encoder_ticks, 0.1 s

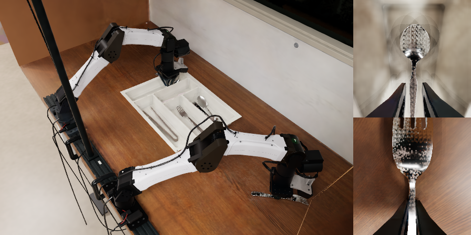R joints -32 152 139 -75 0 14, 433 -526 13, 2 -1 -100, -73 -68 0, 9. L joints -9 141 124 -72 -1 -8, 474 181 25, -2 0 -100, 0 -100 0, 20. Camera -195 -834 987, 41 59 -70, 81 -59 -1
1683,3776,3632,1191,2046,2208,9,1940,3650,3454,1233,2042,1955,20

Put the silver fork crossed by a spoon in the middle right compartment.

1688,3714,3621,1170,2049,2194,5,1940,3652,3489,1195,2042,1955,19
